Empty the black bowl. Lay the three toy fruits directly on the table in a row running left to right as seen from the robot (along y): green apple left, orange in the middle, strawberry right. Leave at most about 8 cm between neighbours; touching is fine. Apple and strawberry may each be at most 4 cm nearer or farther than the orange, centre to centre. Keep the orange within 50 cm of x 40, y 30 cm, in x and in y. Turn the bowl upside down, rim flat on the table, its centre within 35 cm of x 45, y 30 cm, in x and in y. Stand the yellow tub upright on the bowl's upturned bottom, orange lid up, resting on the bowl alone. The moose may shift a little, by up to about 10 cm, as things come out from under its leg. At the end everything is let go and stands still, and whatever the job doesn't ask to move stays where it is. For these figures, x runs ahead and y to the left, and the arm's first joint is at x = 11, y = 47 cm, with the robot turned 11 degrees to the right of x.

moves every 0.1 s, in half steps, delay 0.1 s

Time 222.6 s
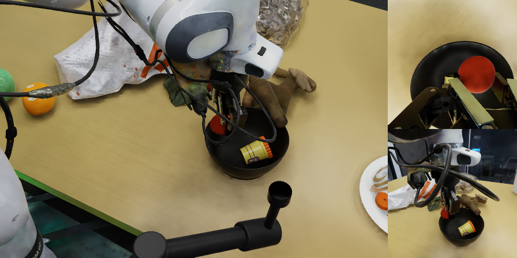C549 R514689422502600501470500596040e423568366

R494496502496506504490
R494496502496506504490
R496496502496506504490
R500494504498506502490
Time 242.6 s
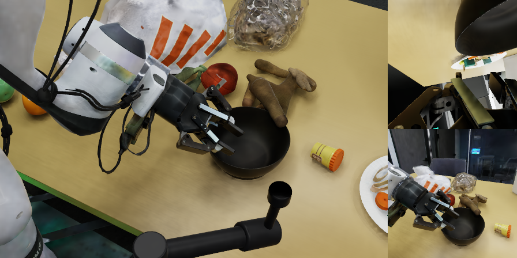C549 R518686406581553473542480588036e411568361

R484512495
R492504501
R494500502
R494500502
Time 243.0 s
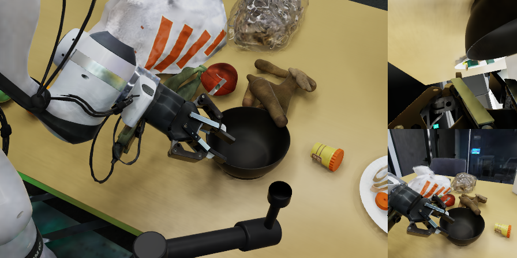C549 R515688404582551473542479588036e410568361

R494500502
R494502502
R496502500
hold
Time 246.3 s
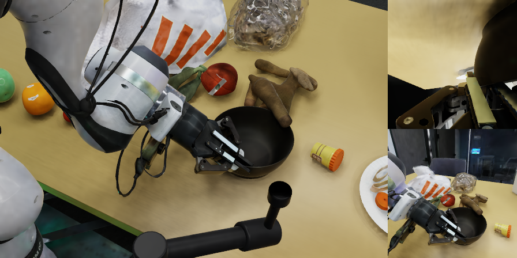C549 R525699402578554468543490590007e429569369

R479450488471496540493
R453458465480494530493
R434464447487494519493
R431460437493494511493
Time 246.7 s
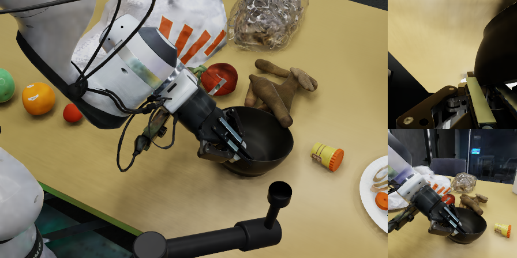C549 R524694401569561460544508589007e425568365

R435450437496496506493e391510390
R450454452498496504492e407510409
R467458466
R478468480
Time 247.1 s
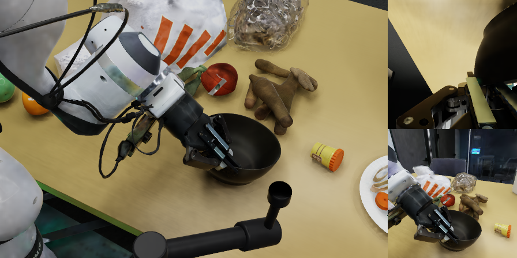C549 R517691395567562460543511590007e418568356

R483476485
R487480489
R489480489
R491482491
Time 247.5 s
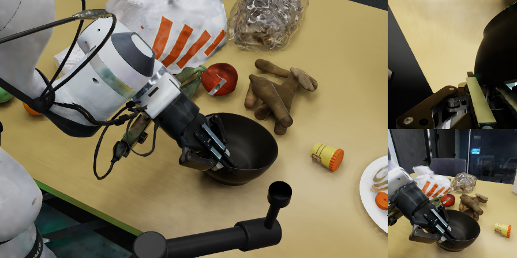C549 R516690394567563460543511590007e414569353

R493484492
R496490496
R498496498
hold
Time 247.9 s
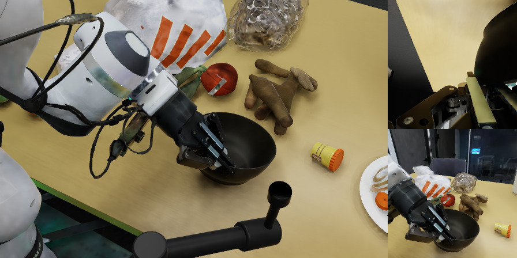C549 R515687393567562461542512590007e411569351

hold
R502504502
R504504502
R504504502
R504504502
R504504502
R504504502
R504502502
R504502504
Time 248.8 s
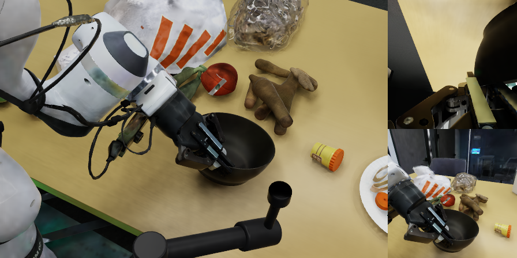C549 R515687392567563461542512590007e411570350

R504500504
R504498504
R504498504
hold
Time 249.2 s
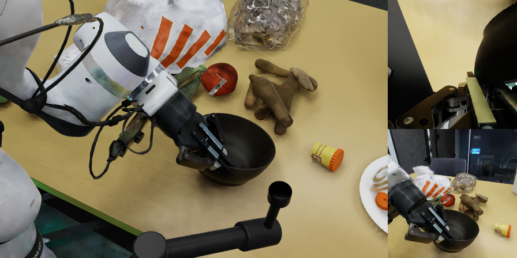C549 R515687392567562460542512590007e411569351

hold
hold
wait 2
R508490503490490503493
R517480509481480507493
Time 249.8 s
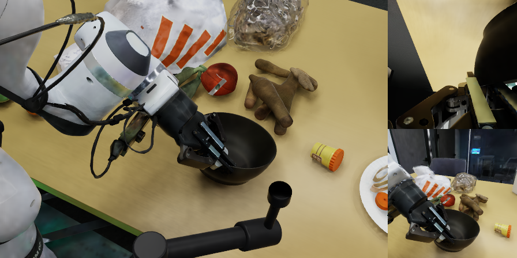C549 R515687393567562460542513590007e411569351

R533460516463464515493
R548446523451450518493
R554440528441444520493
R557442532437442521493
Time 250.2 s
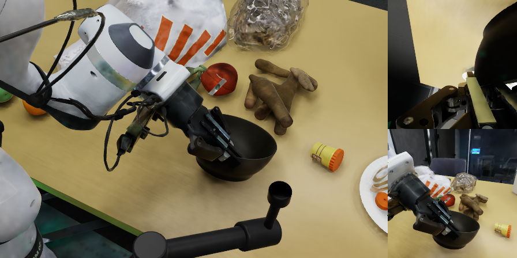C549 R519683395569561462525529592007e412569351

R553450536433440521493
R551456542431440521493
R548466549429442519493
R546470553427442519493
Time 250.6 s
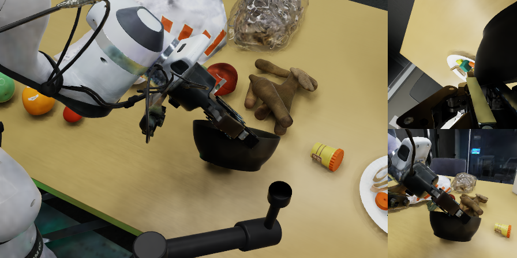C549 R526675400574557464495557582007e413569353

R540476557425444518493
R537478559425444518493
R533480562423446518493
R531482562423446518493
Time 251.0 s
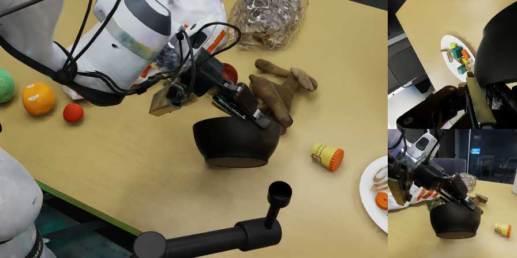C549 R531672408578553466469579553007e417568357

R526488558423448516493
R522494556421448516493
R516504553421450514493
R512510551421450514493
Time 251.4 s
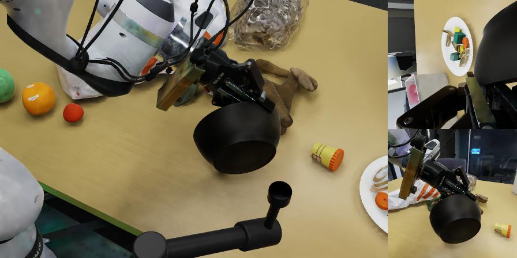C549 R534672416581549468453587513007e422568363

R510522547421452514493
R507528544419454514493
R505538540419456512493
R503544536417456512493
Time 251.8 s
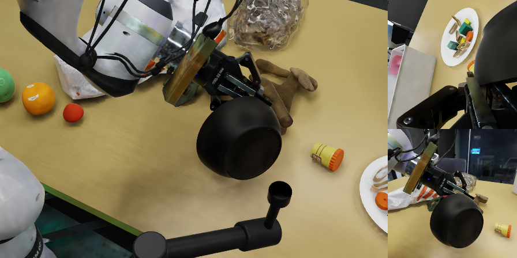C549 R534676422585544470448579469007e426569370

R500552530417456512493
R500558524417458512493
R499560516417460510493
R499560510417462510493
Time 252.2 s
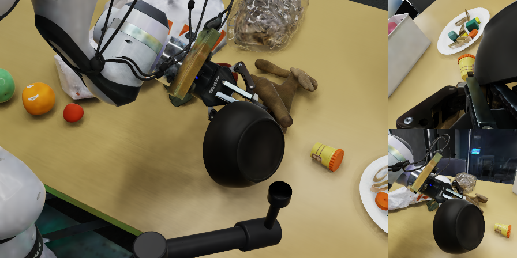C549 R533685425588539471453555431007e431570379

R498554506424466508493
R498546504432468507493
R500538506452476506493
R500532506468484502493
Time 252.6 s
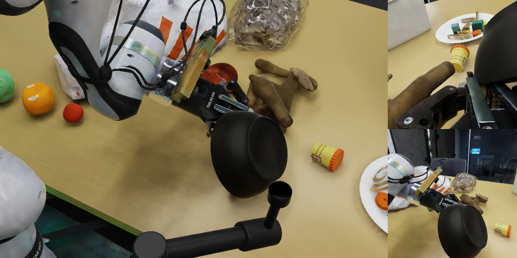C549 R532695425590534472463524410007e437573388

R502528506482490499493
R505528508488492499493
R505518510492494499493
R505506510496496496493
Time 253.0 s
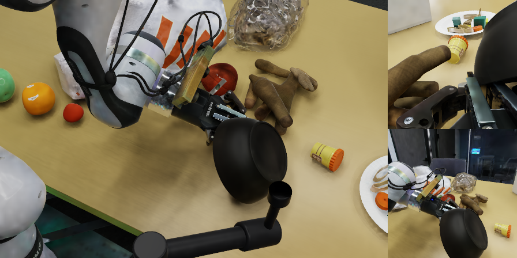C549 R532700425590533473466515407007e440576392

R505498510498496496493
R503496508
R500496506500496498514
R500496506500496498512
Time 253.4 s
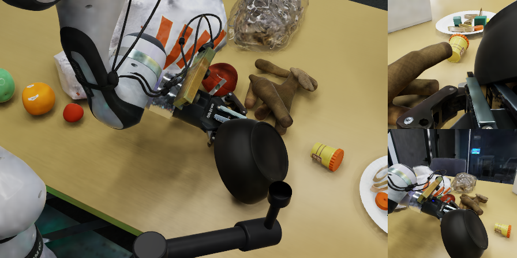C549 R532701425591532472467514407007e441577394

R498496506500496498511
R498496502
hold
hold
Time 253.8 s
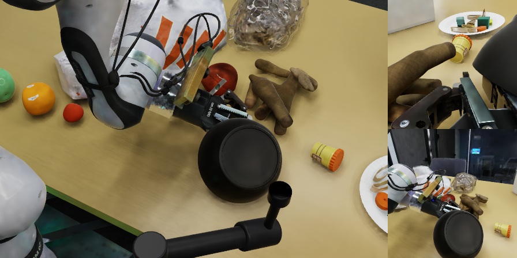C549 R533701426591531474469513406018e440577394

R498500496
R498500496
R498500496
R498500496
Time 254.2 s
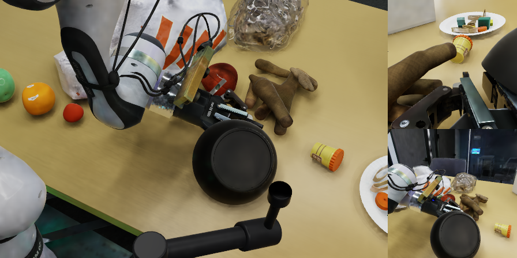C549 R533701426591531474469514406018e440577394

R498500496
hold
hold
R494512498501500510500
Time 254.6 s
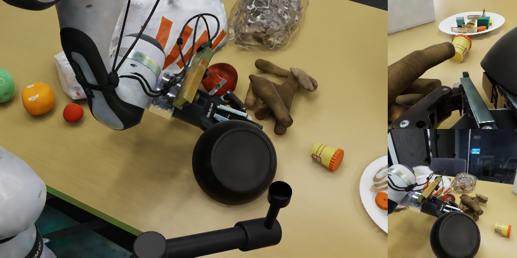C549 R532701426591531474469514406018e441577394

R490526499503500518500
R484540497504500530500
R481548493505502536500
R475540490503502534500
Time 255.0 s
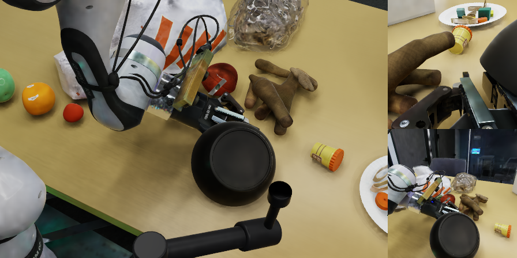C549 R530705427590537476469514406018e441577393

R467530490502504528500
R456516495501502520500
R446506500501502514500
R438500503499500510500
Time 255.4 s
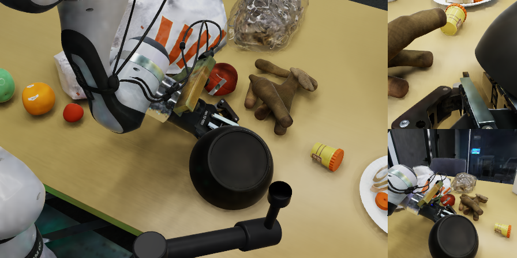C549 R527710426585546476467512406018e441576392

R432496507499500508500
R432494507498502506500
R434490505
R436488503
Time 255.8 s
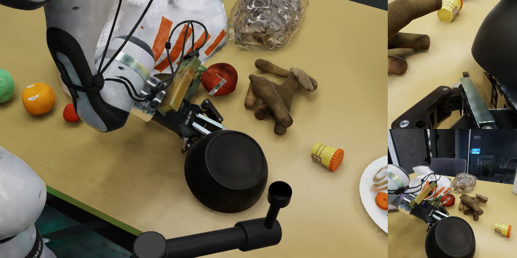C549 R518712427584549476467511406018e438575392

R438488501
R440480502
R444474502
R458440507
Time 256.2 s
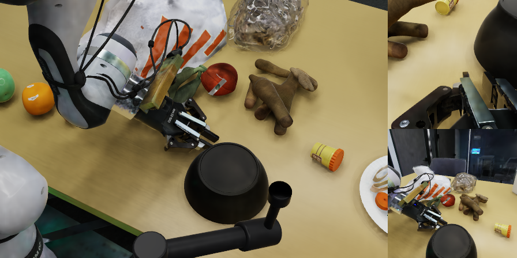C549 R509711428584549476467510406018e434574391

R473410510
R483400511
R489402509
R490432501
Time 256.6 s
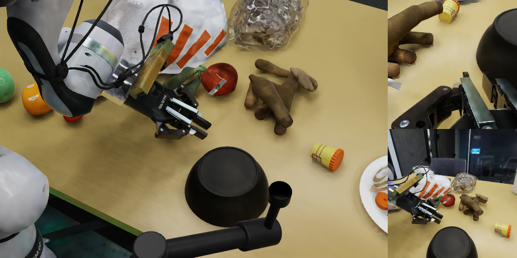C549 R506702431584548476466512407018e429571385

R490460495
R489482493496500504500
R489494493496500506500
R490496497496500506500
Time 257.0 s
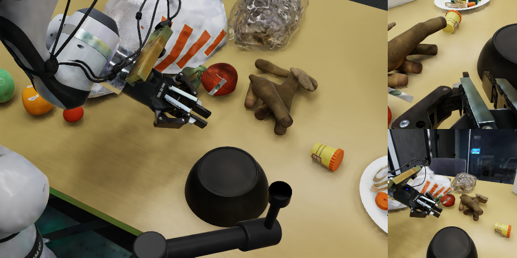C549 R506696431584548476467512407018e425569378

R492496499496500506500
R494496500
R494496502
R496498502
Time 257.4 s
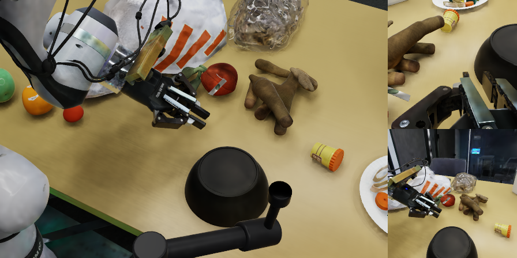C549 R505695430583549475466510406018e425569377

hold
R498504502
R500504500
hold
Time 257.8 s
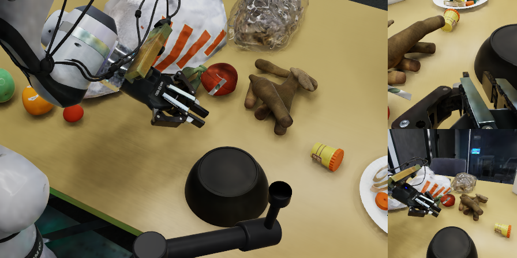C549 R504695431583550475466510406018e424569376

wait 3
R506468500
R508436499
R539430491512506521540
R573436483523510540540
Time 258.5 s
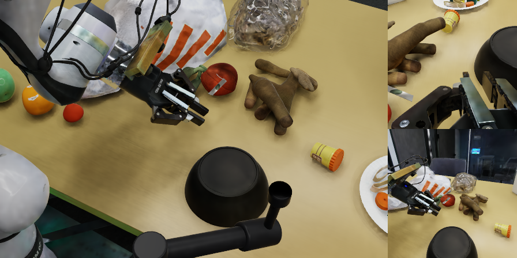C549 R504692431582551475466509406020e423569373

R608454474534514558540
R630468468539514567533
R638482470539514569524
R635492476537514567516
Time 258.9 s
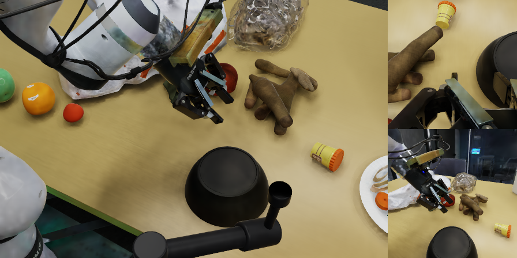C549 R517686427561577481456513411049e421568362

R601500488526508546508
R598510497521508545500
R571520505513504533500
R581522504513506541500
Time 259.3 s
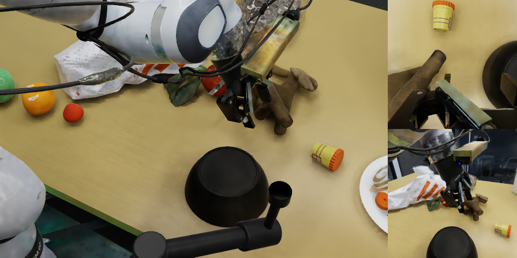C549 R531683422536593494447515417061e427569361

R572520503509504533500
R588518493511506543500
R574516496507504534500
R592514493514506547500
